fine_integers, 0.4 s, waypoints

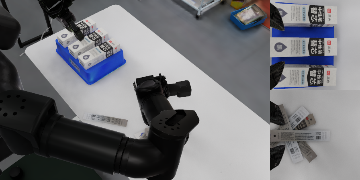R 427 -268 90, 16 -12 -98, -61 -79 -1, 45. L 444 261 162, 25 -1 -97, -4 -100 0, 69. Camera -43 -610 1064, 42 43 -80, 72 -69 1
42672,-26780,8974,29050,-9918,2936,4544,44411,26056,16215,31125,-578,4023,6950

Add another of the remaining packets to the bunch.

46181,-29798,2690,29622,-10196,2071,4622,44420,26068,16211,31124,-587,4030,6934
